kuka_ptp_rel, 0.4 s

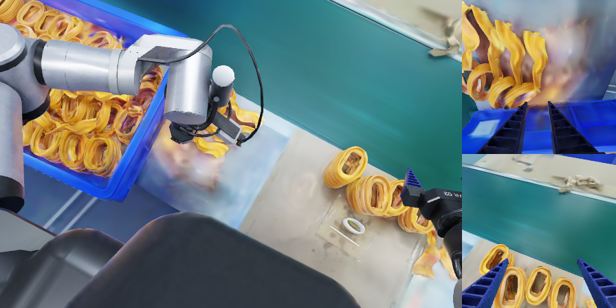R joints 2 -49 -12 -128 -52 61 -86, 432 -311 213, 76 23 -60, 30 -95 1, 103. L joints -63 57 -64 -110 69 88 114, 335 194 103, 0 7 -100, -100 3 0, 32. Camera 143 -3 870, 22 11 -97, 44 -90 0

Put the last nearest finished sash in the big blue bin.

L: PTP_REL {A1 0.64, A2 -1.54, A3 -1.36, A4 1.26, A5 -2.15, A6 -1.33, A7 1.39}
L: GRIP(31.6)
